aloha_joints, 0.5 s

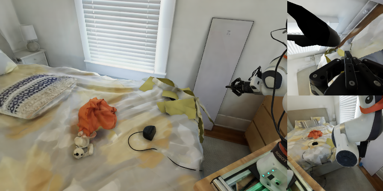R joints -52 26 8 -132 114 129 109, 524 -291 190, 89 15 -42, -42 -7 -91, 0. Camera -68 646 712, 75 -35 -56, -40 -91 4
[-0.910, 0.460, 0.146, -2.307, 1.986, 2.255, 1.904, 0.00]

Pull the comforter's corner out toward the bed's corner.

[-0.907, 0.537, 0.152, -2.297, 2.075, 2.216, 1.802, 0.45]
